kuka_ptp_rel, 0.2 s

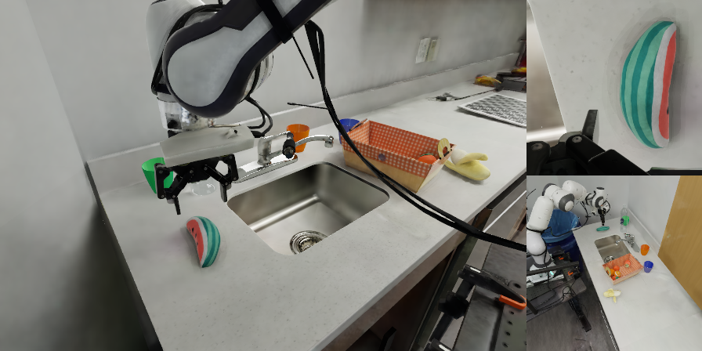R joints -1 36 21 -97 -15 129 47, 642 206 95, -2 1 -100, 36 93 0, 88. Camera 240 451 431, 60 -62 -51, -73 -69 -1

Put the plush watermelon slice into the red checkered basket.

PTP_REL {A1 0.28, A2 1.45, A3 -0.43, A4 -0.05, A5 -0.58, A6 1.44, A7 0.31}
